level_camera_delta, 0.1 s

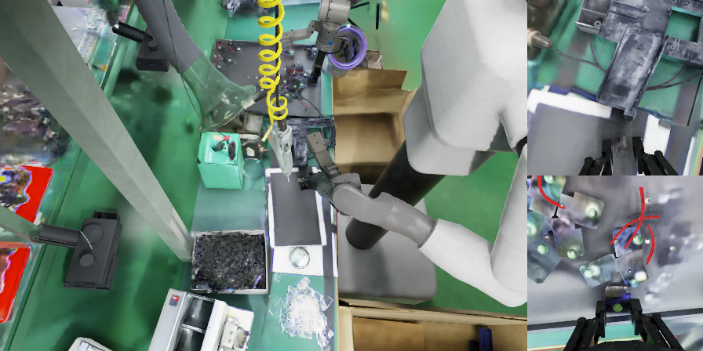R 170 876 819, -8 100 1, 14 0 99, 25. L 128 877 445, -22 79 57, 93 1 36, 22. Camera 893, 0 89 46, 100 0 0

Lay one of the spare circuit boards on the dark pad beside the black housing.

R497482498500500500475 L500500500500500500501
